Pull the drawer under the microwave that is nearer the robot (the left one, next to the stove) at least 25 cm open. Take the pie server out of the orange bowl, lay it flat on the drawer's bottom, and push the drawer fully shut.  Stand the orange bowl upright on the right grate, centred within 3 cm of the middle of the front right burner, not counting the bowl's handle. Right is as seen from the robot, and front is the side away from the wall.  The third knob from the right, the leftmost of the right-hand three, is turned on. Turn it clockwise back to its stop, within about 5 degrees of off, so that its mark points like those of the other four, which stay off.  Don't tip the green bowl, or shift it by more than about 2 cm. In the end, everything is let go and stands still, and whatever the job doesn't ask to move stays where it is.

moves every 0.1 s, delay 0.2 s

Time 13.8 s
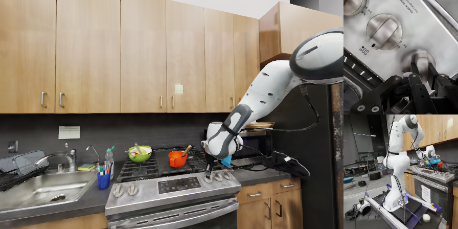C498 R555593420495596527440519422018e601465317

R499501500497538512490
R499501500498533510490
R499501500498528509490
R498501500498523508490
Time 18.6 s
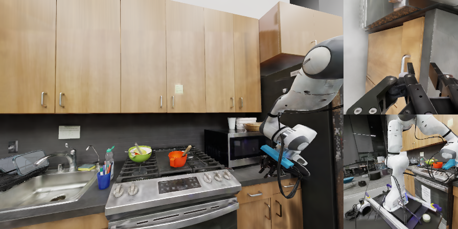C498 R641593420464584540478451584028e620463317

R525581535508496506500
R521576531508496505500
R514558525506496504500
R509541520505497503500
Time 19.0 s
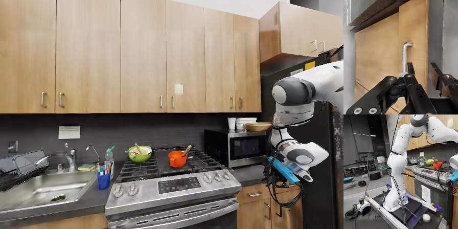C498 R650615428457576548484441579028e618477340

R505522514503497503500
R501509510502498502500
R500502506
R498500503
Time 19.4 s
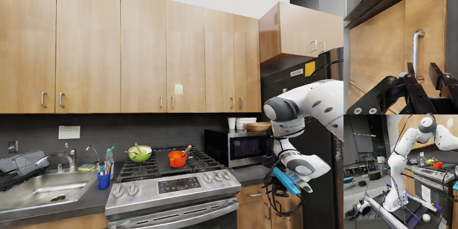C498 R653625433455574550483438577028e620487350

R498501500
R498502499
R499502499
hold
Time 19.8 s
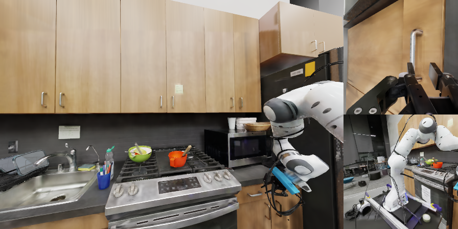C498 R653624434455574550482438576028e620488350

hold
hold
hold
hold
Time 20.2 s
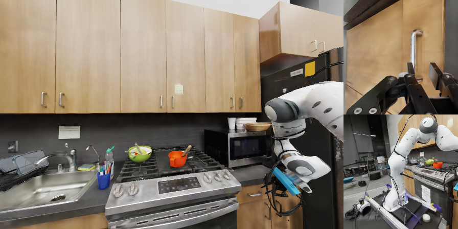C498 R653625434453573551483437576028e622488350

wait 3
R496508503
R492516508500500500500
R488525513
R486532518501500500500
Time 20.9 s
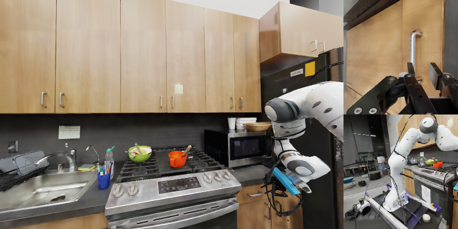C498 R652625434453573550483437576028e621489351

R488533518
R491531518
R496524515
R499517513
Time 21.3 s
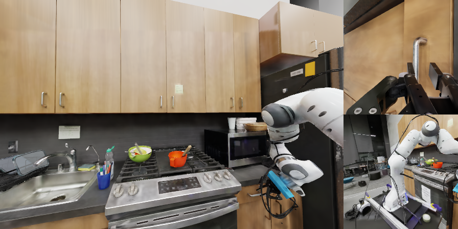C498 R646633438451572550483436575028e620494355

R502510510
R504505507501502498500
R505503505501503498500
R505502504501503499500
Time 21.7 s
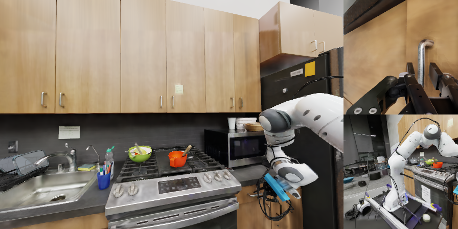C498 R645637440451572549482436575028e620498357

R505502503501502499472
R505502502501502499472
R504502502500502499475
R502502501500501499485
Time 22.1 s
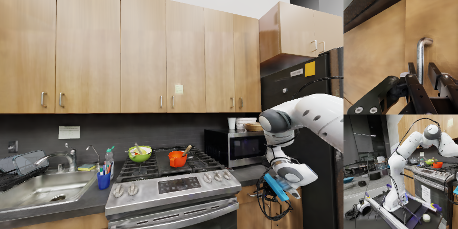C498 R645637441451571550483436575020e620499357

R501501501500501499490
R501501501500501499490
R501501500500501499490
R501501500
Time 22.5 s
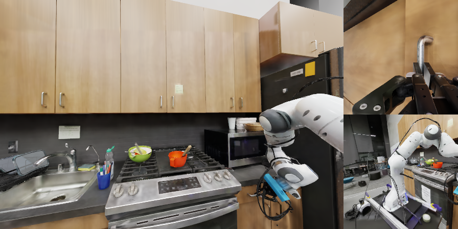C498 R645637441452571551484435575011e620499357

R502501500
R502501500
R502501500
R502501500
R502501500
R502501500
R502501500
R502501500
R502501500
R502501500
R502501500
R502501496
R503501492499500498490
R505501482498500498490
R508501471497500498490
R511502456495500498490
R514502443493500497490
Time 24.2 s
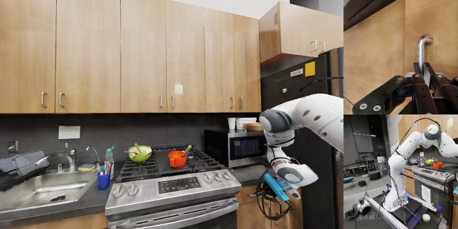C498 R646637441452571551484435575011e620498357

R514502441493500497490
R516502435492499497490
R517502432491498497490
R517502429490498496490
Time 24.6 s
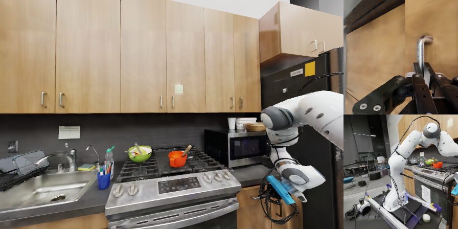C498 R647637434453572551485437576011e621496355

R518502427490498496490
R518502425490498496490
R518502426490498496490
R519502425490498496490
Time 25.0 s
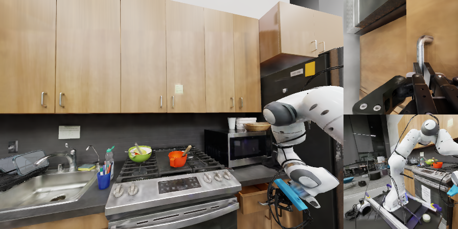C498 R650637421454575547485441579011e622491352

R519502426490498496490
R519502427490498496490
R519502427490498496490
R519502427490498496490
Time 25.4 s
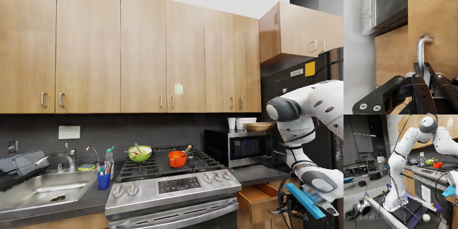C498 R653637406454578543484446582011e623487349

R519502430491498496490
R516502442492498496490
R515502448492498496490
R514502453493498496490
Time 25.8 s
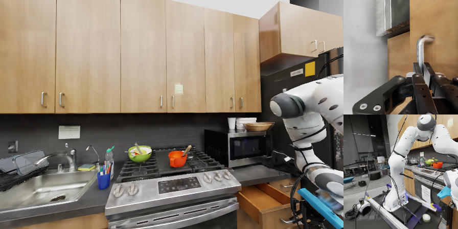C498 R656637390455581538483450585011e625484346

R513502457493498496490
R513502459494498497490
R512502462494498497490
R512502464494498497490
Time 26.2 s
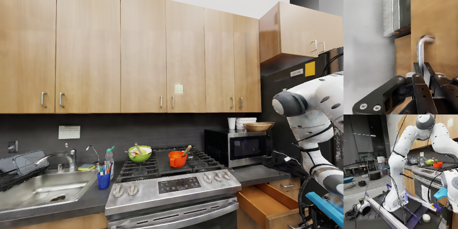C498 R658637383456582536483453587011e626482345

R511502469494498497490
R511502470494498497490
R511502470495498497490
R511502469495498497490
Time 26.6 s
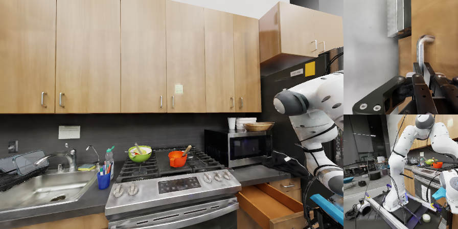C498 R658637380456583535483454587011e627481344

R511502469495498497490
R511502471495498497490
R510502474495498497490
R509502477495498497490
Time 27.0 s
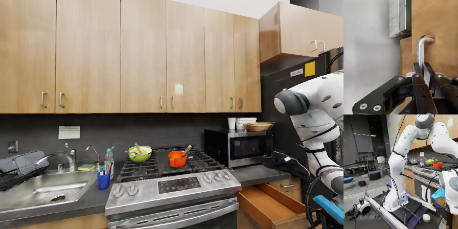C498 R659637378456583534483455587011e627481344

R509502478495498497490
R509502479495498497490
R509502479495498497490
R509502479495498497490
R509502479495498497490
R506501486495498497490
R503501494495498497490
R503501494495498497516
R503501494495498497516
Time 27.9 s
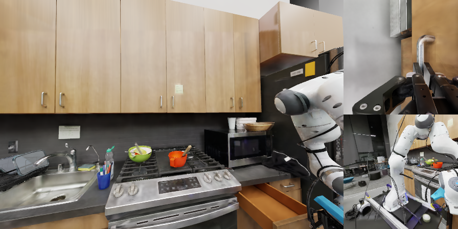C498 R659637377456583534483455588011e627481344

R503501494496498497516
R499499495497499500506
R497498496
R497498497
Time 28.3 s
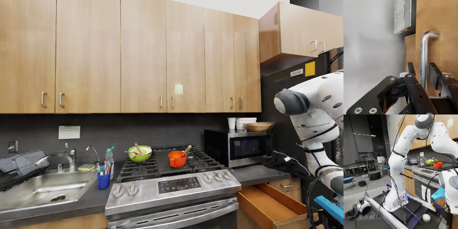C498 R660638376459586531479458588027e626481344

R498498498
R499497499
R499497499
R499498499
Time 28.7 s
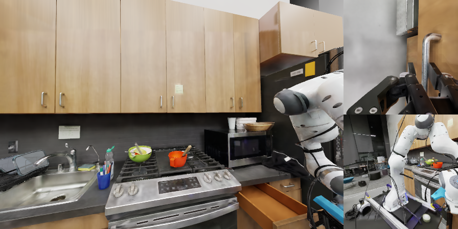C498 R660638376458586530480459589026e626481344

R498498500
R500492498
R503486495
R510471491
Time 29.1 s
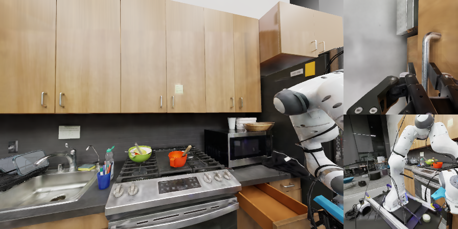C498 R660638375458586530480459589026e626480343

R515458488
R505440496502501501526
R493427507503501501526
R475419519504500500524
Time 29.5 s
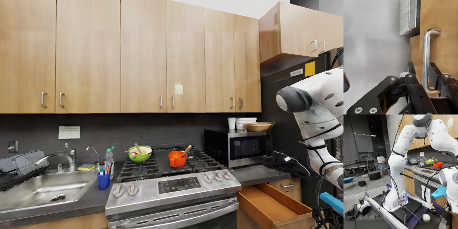C498 R665632372458586527479462590027e626476338

R463416526504498499514
R450420530506493498505
R442424531508489497500
R434432530510482494500
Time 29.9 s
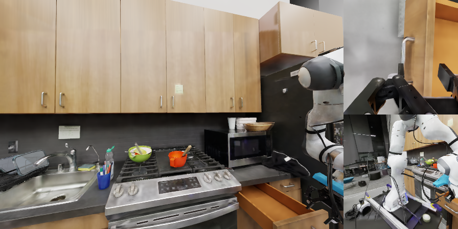C498 R661612376458588524476464590053e628464317

R430439530511477492500
R427445530511473490500
R427450530510471489500
R429454530509470488500
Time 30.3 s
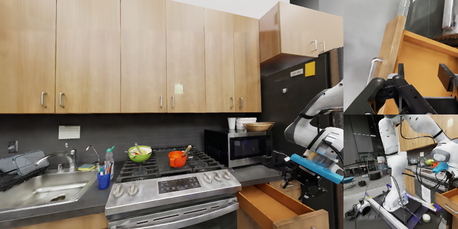C498 R639592386458589519453461579053e633457291

R430456530509470487500
R431456532508470487500
R431456532507469487500
R431455532506468488500
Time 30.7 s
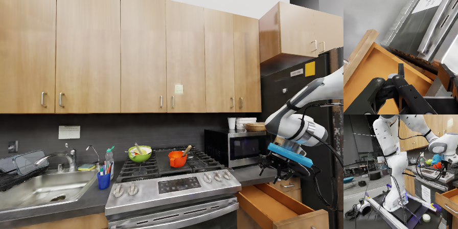C498 R619581393463592514429462560053e633457284

R431456533505468488500
R431457534505468487500
R431460536504468487500
R429462537504467486500
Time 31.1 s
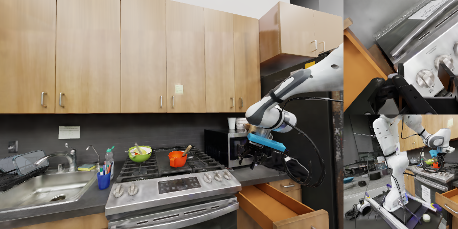C498 R597567401470595511410468531053e630457285

R428463539504466486500
R428464540504465486500
R427464540504465486500
R427465541504465487500
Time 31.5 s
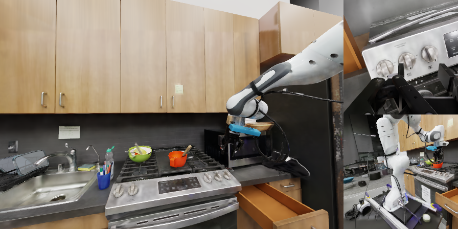C498 R576554408479598508402479500053e623457292

R426466542504466487500
R427474544503471489500
R428481545502475490500
R431492547500482493500
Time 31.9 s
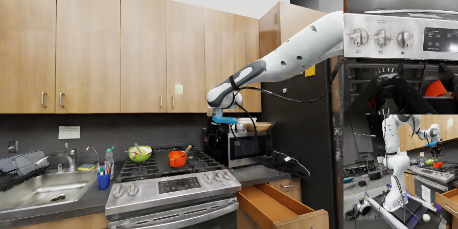C498 R553541418490599509406494466053e612459304

R434500549499487495500
R442505546499492497500
R449507541498494498500
R460507531498495499500
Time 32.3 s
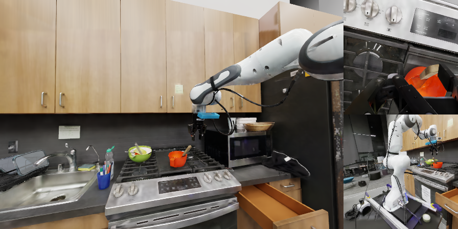C498 R538538427494599510410499456053e601464315

R467505523498496500500
R476504514498496501500
R482502507498497502500
R487502503497497502500
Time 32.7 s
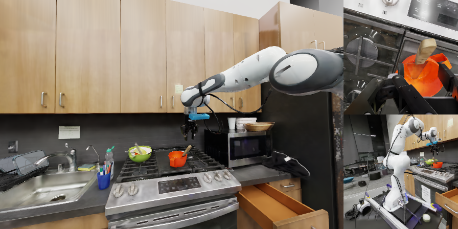C498 R528539437497599510411502454053e592472324

R489502500497497502500
R490503500497497503500
R490504500497497503500
R491505500498497503500
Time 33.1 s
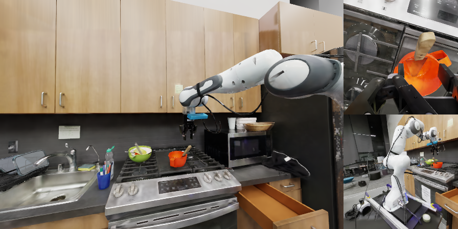C498 R527538438498599510412503453053e591473326

R494504500498497502500
R497502500
hold
hold
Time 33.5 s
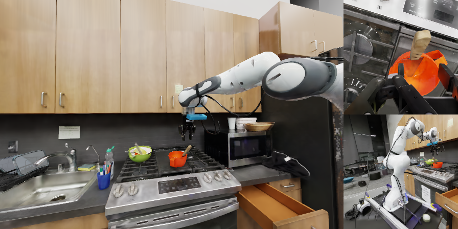C498 R525540438495600508412500452053e590474327

hold
hold
hold
hold
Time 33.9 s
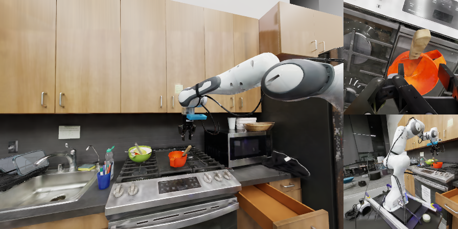C498 R525540438495600508413499451053e590475328

R501511496493502496500
R501523492485504492500
R499533494482505490500
R496541501483506490500
R493543507490506493500
R493541509495505496500
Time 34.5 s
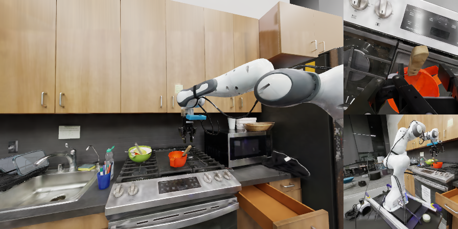C498 R527545433502600493412498452053e587480333

R494531508499504498500
R496520504500504499500
R496508504502504500500
R496503504502504500500
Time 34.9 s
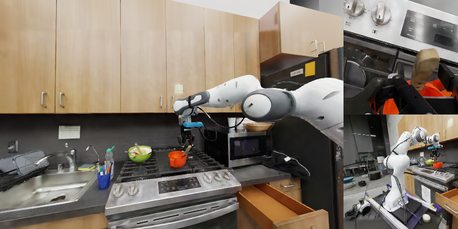C498 R526557434507599485412499453053e583490340

R496501504502504500500
R496501504502504500500
R496501504502504500460
R496501504502504500460
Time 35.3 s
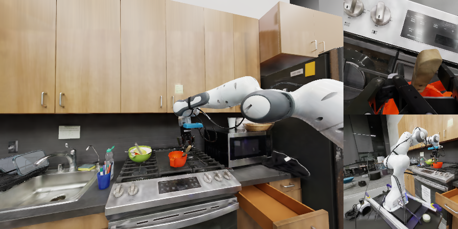C498 R526558434507599485412499453053e583490340

R497502504502503500460
R497502503502502500461
R499502502501501500471
R499501502501500500475
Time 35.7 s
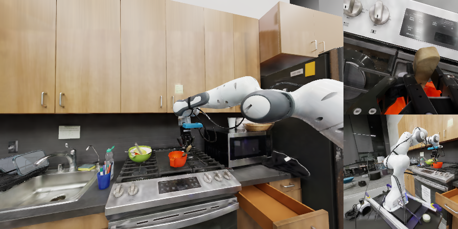C498 R525558434506599486410499456025e583490340

R500501501501500500475
R500501501501500500475
hold
R501501499
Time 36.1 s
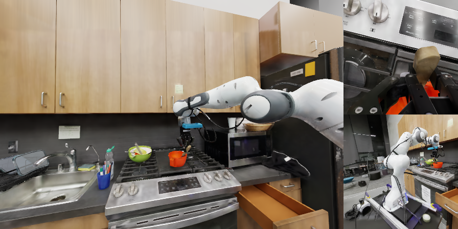C498 R525558435506599487410499456025e583491340

R502501499
R502501498
R502501498
R502501498
R502501498
R502501498
R502501498
R502500498
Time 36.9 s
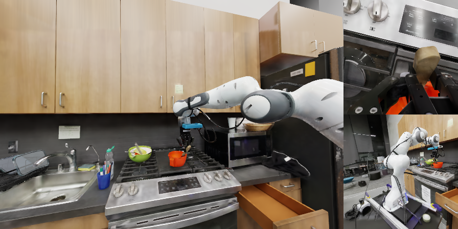C498 R525559435505599487410499456025e583490340

R502500499
R502500499
R502500499
hold
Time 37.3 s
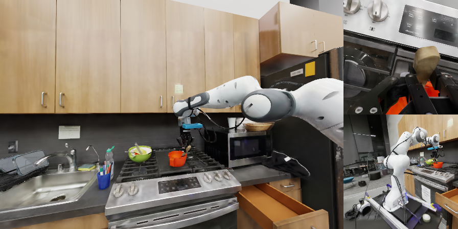C498 R525559435506599487410499456025e583490340

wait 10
R502494499
R502489498
R502476496
R501462495502499501490
R501446495507500504490
R502435495512501507490
R519442499514506508490
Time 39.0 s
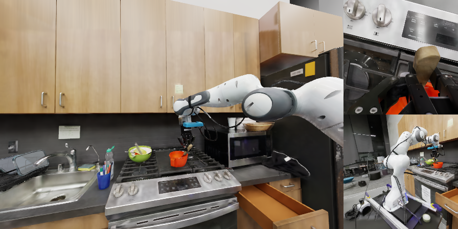C498 R527555434507599487410501456025e584488338

R536455502515511508490
R558473507514517507490
R571487509512521506490
R576497508511523505490
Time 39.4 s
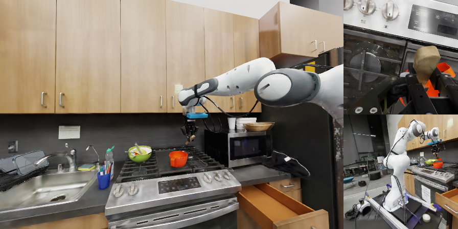C498 R536539436502600501407503464025e591476329

R576501505511523505490
R572504498511522505490
R568506492511521505490
R564510481510519505490
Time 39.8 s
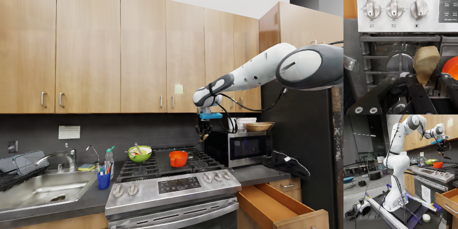C498 R562540440503600509401504486025e602466320

R562514474510518504490
R559519465510516503490
R558522459510515503490
R556524455509514503490
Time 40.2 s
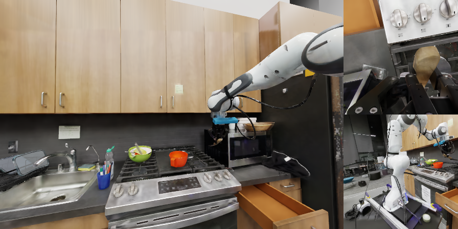C498 R584547435505599514400504505025e612461310

R557523453509514503490
R557523454510514503490
R558522456510514503490
R558521457510514503490
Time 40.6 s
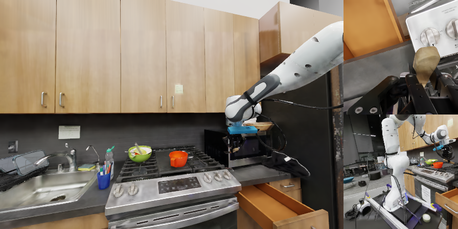C498 R604559420509598517402505519025e622457297

R559521459510514503490
R557522463511514502490
R555524467511514502490
R546530475510512502490
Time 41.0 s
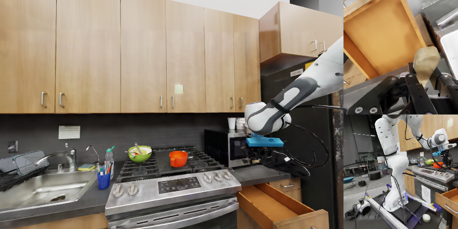C498 R621570407511597520405505530025e628457287

R540536483509510502490
R530545495507507501490
R524552504506505501490
R519551512505504500490
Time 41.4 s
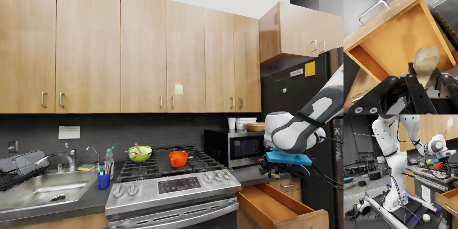C498 R635583395512597523408502539025e630457283

R517549518504503499490
R515536521503503499490
R514525523503503499490
R512510525504502499490
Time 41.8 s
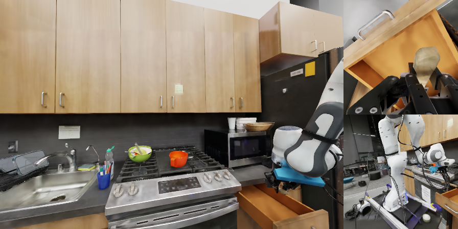C498 R638601390511596524409500541025e627457296

R512499527505502498490
R511493527505502499490
R511490527505502499490
R511490526505502499490
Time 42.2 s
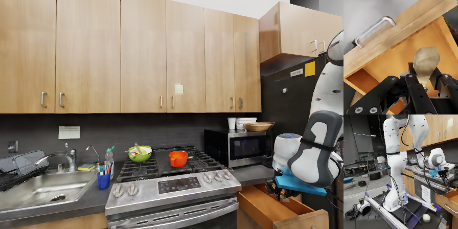C498 R639606390511597523409501541025e625458304

R510490525505502499490
R509492521504502499490
R505496514
R501499507
